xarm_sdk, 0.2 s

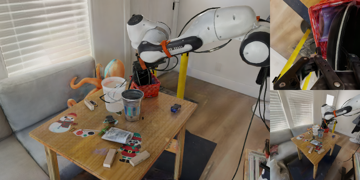R 645 -235 109, -3 -47 -88, 82 49 -29, 41. Camera 257 794 620, 36 -79 -49, -91 -42 0
arm.set_servo_cartesian([644.7, -235.3, 109.2, -161.9, 21.7, 127.4])
arm.set_gripper_position(391)

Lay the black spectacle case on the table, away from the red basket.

arm.set_servo_cartesian([640.7, -235.6, 101.6, -163.4, 22.3, 127.8])
arm.set_gripper_position(356)
